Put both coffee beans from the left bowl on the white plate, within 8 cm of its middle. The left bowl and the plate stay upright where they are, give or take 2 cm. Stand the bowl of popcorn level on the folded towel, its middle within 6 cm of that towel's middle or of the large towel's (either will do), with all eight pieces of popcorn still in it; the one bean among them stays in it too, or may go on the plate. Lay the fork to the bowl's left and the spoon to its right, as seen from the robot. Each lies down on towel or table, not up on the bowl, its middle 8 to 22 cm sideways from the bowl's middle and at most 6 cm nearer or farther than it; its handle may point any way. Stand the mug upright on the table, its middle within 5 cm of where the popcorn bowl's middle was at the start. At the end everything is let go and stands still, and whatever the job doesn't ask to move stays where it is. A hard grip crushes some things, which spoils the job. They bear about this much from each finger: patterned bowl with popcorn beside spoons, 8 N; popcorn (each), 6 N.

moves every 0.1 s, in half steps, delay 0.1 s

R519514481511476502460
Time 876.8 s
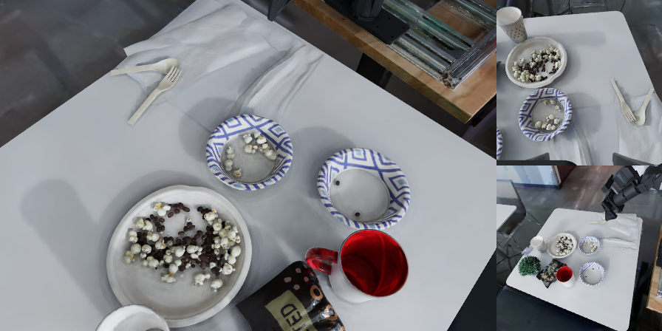C562 R501590361447570453434501575073

R539530463522454502460
R559548440536426503470
R575566426546408502491
R579576422550396502507
R580574424550392502500
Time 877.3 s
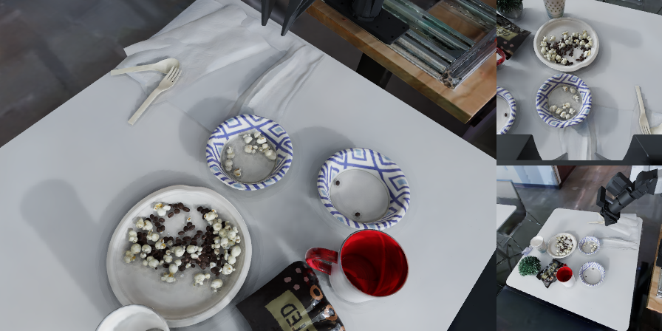C562 R511595352464578449412489546029

R578570423549390504500
R577570422546390504500
R577570422545390506500
R576572424546390504500
R573572425546392504500
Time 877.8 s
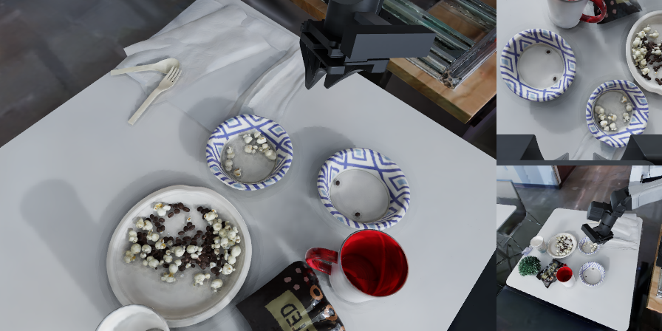C562 R528608336496593465405486473028

R571574424544392505500
R556578433536410503500
R541580443527426502500
R520560470518454501500
R508538491512474500500
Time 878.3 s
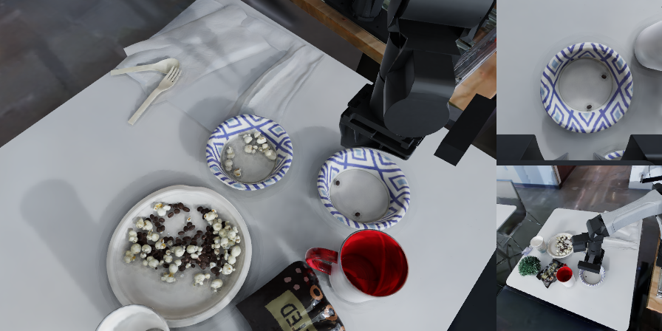C562 R540621322509599490436497423028

R503520502509488501500
R502516504507492500500
R503518507509494501500
R505520508510496499500
R504518505507498500500
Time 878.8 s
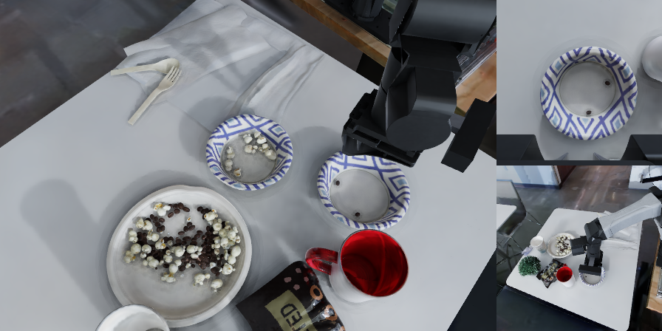C562 R540622321509599492443499418028

R503514502
R502506501
R501504503
R501504503
R501504503
R501504503
R501504503
R501504503
R501504503
R501504503
R501504503
R501504503
R501502503
hold
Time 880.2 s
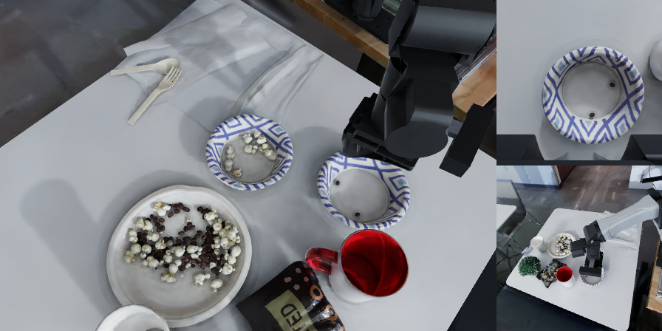C562 R541624322510599494443501418028

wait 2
R500520496499498497494
R499538490499496497494
R499560486499494495500
R500572484500492493500
R501568487501492491500
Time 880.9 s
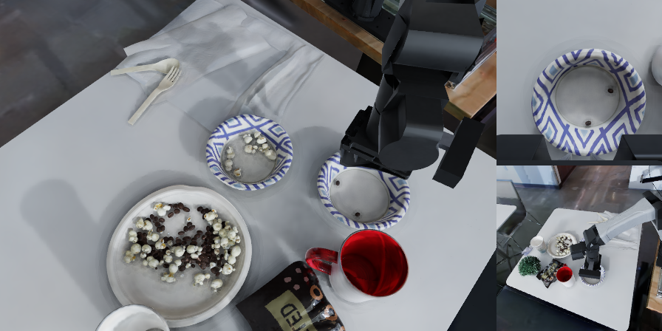C562 R540631319510599493445499417021

R500558488501492491500
R498544487497494493500
R497534486499496495500
R498528492
R496526491
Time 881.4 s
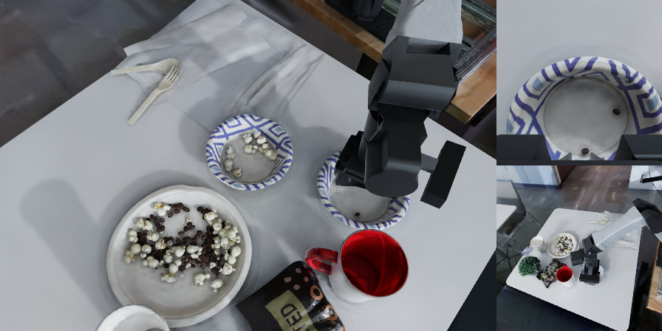C562 R541642317513599494448501414021

R496512488
R496502491
R495500492
R495500492
R495500492
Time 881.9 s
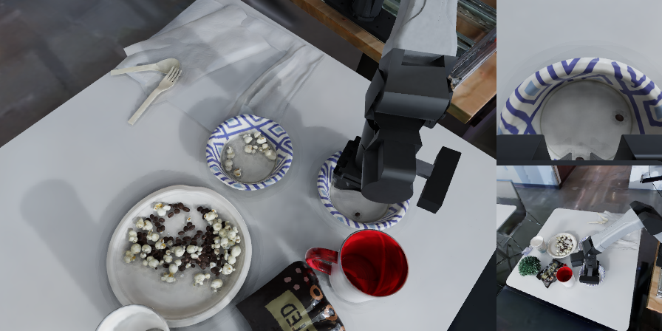C562 R541644316513599495449502414021

R495500492
R495500492
R497500493
R497500493
R497500493
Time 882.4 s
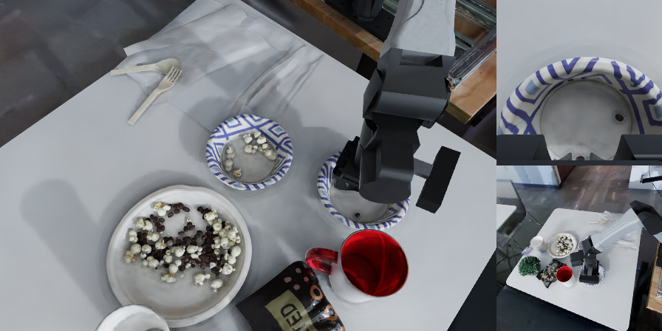C562 R541644316514599494449502414021

R498500496
hold
hold
hold
R498500499499502502485
R500500500499502502485
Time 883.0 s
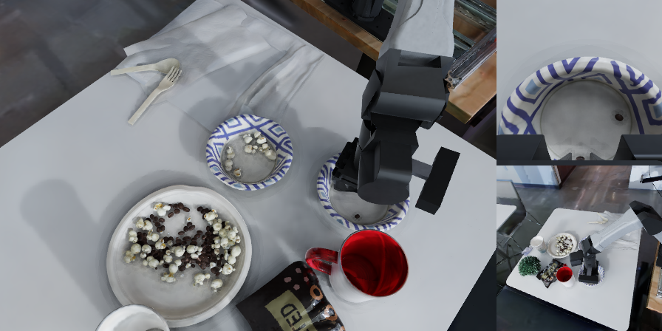C562 R541644315514599493449501414016

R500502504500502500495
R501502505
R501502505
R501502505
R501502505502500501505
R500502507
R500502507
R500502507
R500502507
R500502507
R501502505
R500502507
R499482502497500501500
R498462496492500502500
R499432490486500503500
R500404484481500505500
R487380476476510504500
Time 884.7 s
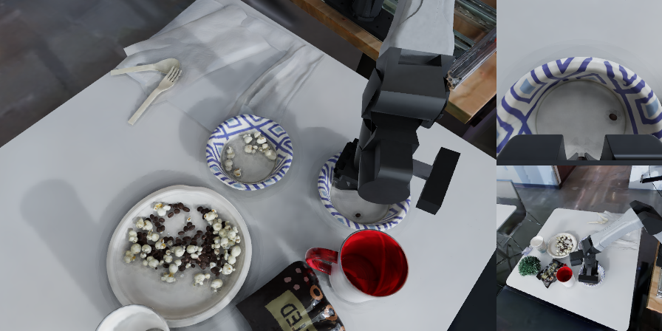C562 R541643315514599492449500414006

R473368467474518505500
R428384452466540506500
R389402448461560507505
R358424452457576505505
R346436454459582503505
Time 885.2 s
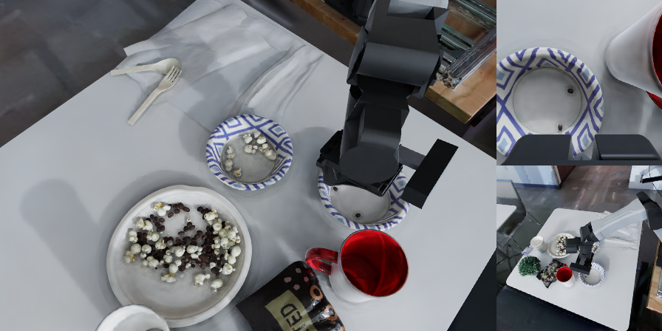C562 R529631309509596475432487428000

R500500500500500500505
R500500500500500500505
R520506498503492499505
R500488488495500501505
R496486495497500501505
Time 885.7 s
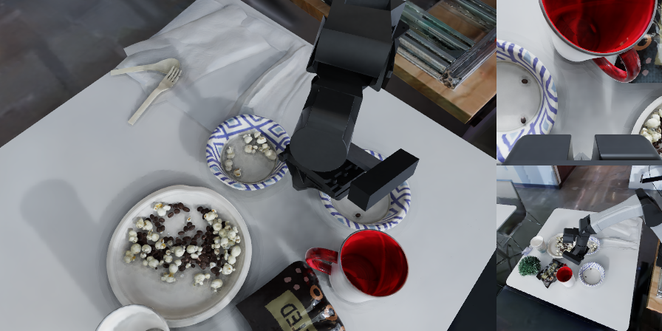C562 R519630307503594467422482440000

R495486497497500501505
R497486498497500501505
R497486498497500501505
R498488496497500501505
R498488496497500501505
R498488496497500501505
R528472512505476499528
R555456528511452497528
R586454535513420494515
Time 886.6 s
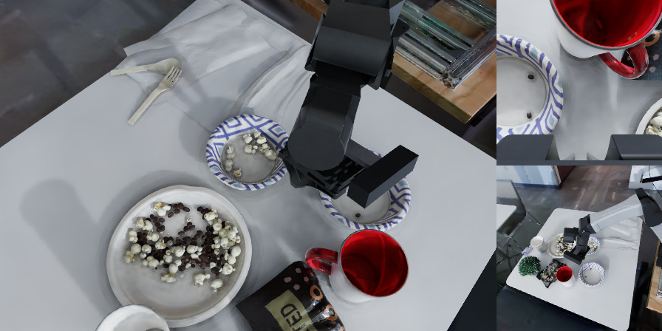C562 R521630311507596472423488437022

R607448531510398492500
R602466512502402492500
R584490496495414492500
R549498492493444496500
R528498500497466498500
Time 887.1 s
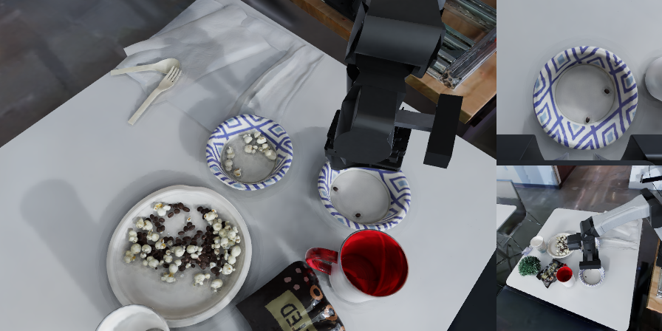C562 R537627317524597491464500407028

R517496506498482499500
R515496507500488500500
R515498507500492500500
R515498507500494500500
R513496505
